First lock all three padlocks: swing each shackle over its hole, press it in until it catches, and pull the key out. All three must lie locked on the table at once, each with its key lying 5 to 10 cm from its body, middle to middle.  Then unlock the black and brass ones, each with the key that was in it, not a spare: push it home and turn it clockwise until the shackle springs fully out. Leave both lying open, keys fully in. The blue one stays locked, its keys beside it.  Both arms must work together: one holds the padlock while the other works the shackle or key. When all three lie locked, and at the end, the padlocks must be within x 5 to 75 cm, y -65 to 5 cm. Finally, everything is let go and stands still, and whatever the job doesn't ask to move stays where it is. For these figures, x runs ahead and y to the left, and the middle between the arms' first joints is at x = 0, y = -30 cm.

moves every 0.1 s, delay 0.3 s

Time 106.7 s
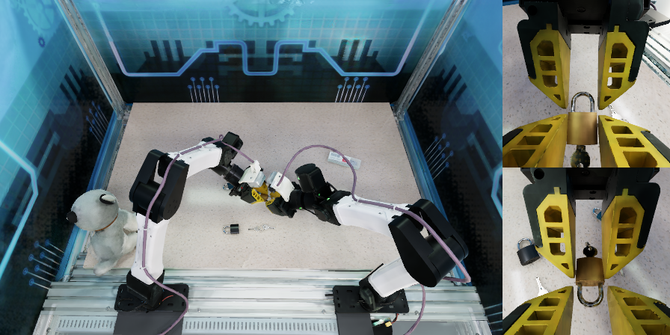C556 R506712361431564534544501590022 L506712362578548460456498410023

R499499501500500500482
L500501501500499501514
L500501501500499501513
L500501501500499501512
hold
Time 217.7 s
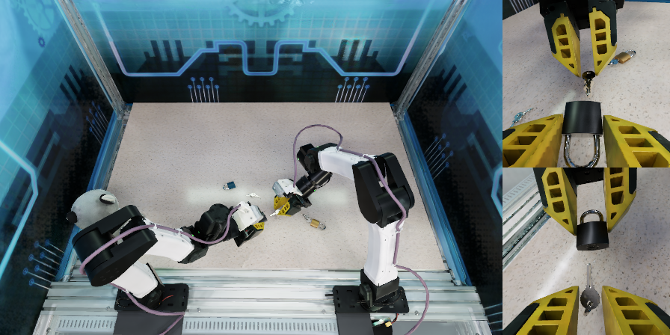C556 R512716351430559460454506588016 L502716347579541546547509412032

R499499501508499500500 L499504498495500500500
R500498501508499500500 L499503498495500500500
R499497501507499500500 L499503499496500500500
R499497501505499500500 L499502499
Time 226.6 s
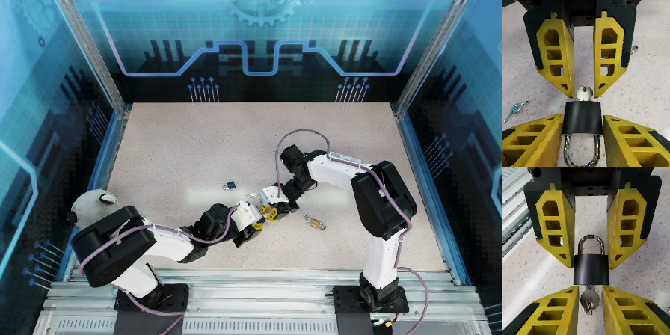C556 R504716348435567464450498587016 L500717347577544546548507413032

R496497494479500496500 L506491500523501509500
R497497493479501496500 L507491500524502509500
R497498493479501496500 L507492499524502509500
R498499492478501495500 L508493498524502509500
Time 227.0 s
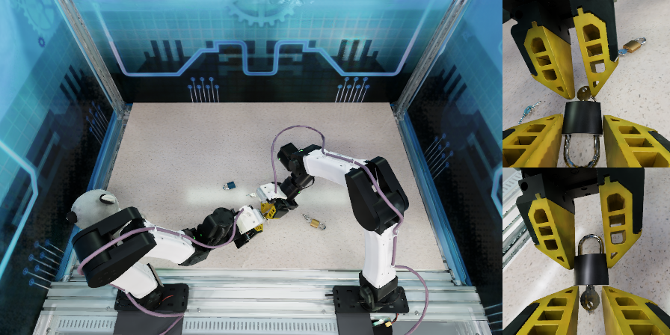C556 R503716348439567457450509586016 L500717348572544553548523415032

R498498492478501495500 L508492498525502509500
R498498492482502497500 L508492498519502506500
R498497491485502499500 L508491498512502502500
R498497492488502500500 L508490498507503499500
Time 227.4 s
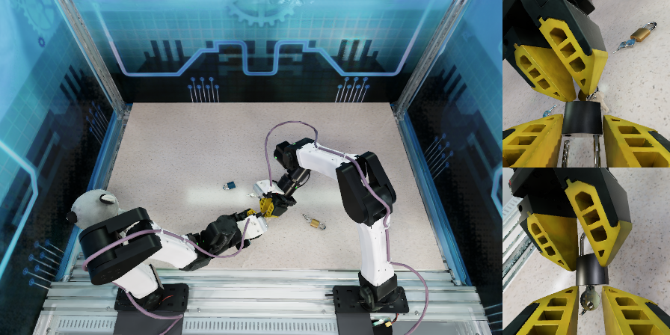C556 R503716349444565449450523584016 L500717348567541561543546422032

R498497492489502501500 L508491498505503497500
R498498491489502501500 L508492497504503497500
R498499491489502501500 L509493497503503497500
R498499491489502501500 L509493497503502497500
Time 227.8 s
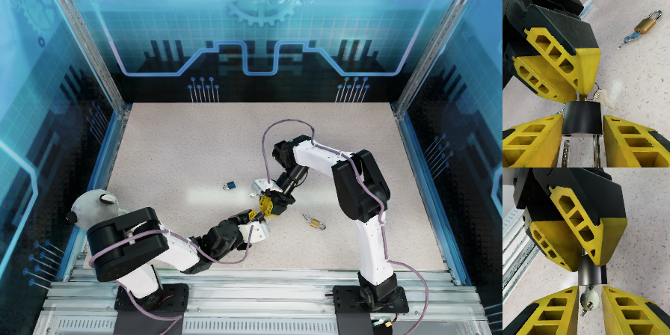C556 R503716349445564446451528582016 L500717348565539565540556427031

R498499491489502501500 L509493497503502496500
R501500493489502500500 L506496497502502498500
R504502494490502499500 L504500496501502499500
R504502494490502499518 L504500496
R503502494490503499518 L504500496
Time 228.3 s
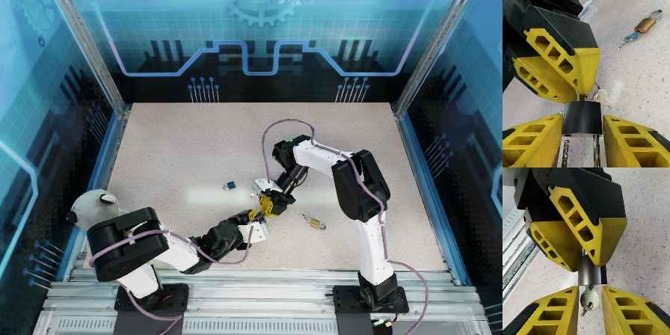C556 R503716349445564446451528582016 L500717348565538565539557428031

R504503495491502498512 L504500496
R503504497492502499500 L505500495
R503504497492502499500 L505500495
R503504497492502499500 L505500495
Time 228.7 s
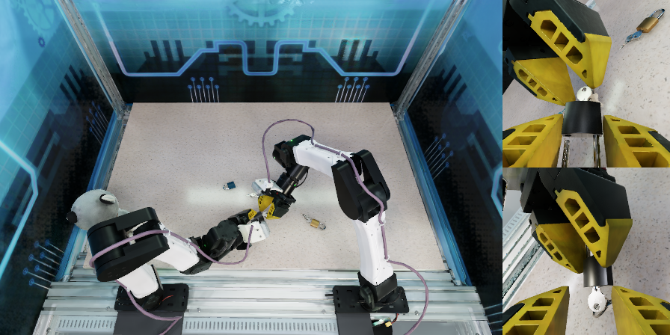C556 R503715348445562444451529582032 L499717349565538566540557428031

R511500502496502500500 L501502493495507497500
R520496508500502502500 L496503492489511495500
R522493511507502505500 L491506493483514494500
R524493512512502506500 L486508494480515493500
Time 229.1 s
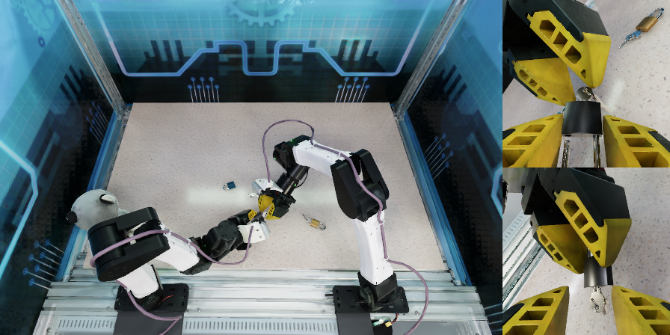C556 R503715348444560443451532581033 L500717348565538566539557428031

R524493511516501506500 L484517491477516495500
R521490512521501507500 L484527485474518498500
R519489514524501508500 L482531484472518499500
R519491516525502508500 L483531481470520499500
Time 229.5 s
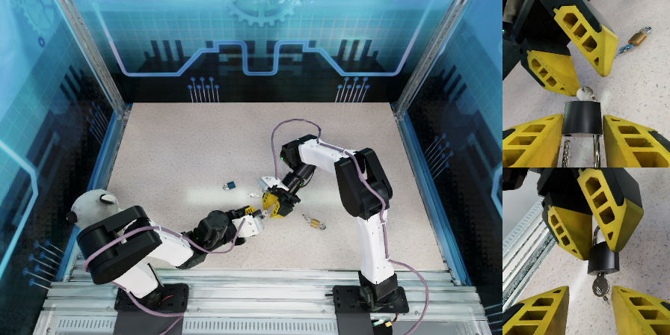C556 R506714349439556444451530582033 L499715350576537554535546419031

R515496516521501505500 L485531480470521498500
R511500515516501502500 L487528480470521498500
R508504512512500500500 L487525482474520497500
R509505510510501499500 L483526482476518498500
